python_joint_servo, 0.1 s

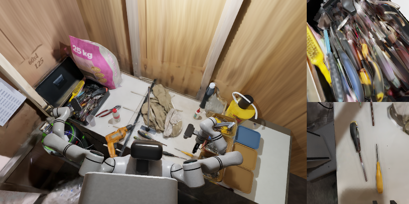R joints 24 72 -94 -106 -101 -115 148, 209 -317 134, -16 5 -99, 91 -37 -17, 27. L joints -23 -63 105 50 107 54 -113, 418 589 99, 41 20 -89, -69 -57 -45, 25. Camera -180 -49 1373, 51 3 -86, 8 -100 2
right.servo_j([0.414, 1.255, -1.636, -1.842, -1.766, -2.008, 2.580])
right.gripper.move(0.027)
left.servo_j([-0.399, -1.102, 1.834, 0.873, 1.875, 0.950, -1.975])
left.gripper.move(0.025)

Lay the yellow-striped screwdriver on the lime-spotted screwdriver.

left.servo_j([-0.408, -1.113, 1.836, 0.853, 1.875, 0.944, -1.963])
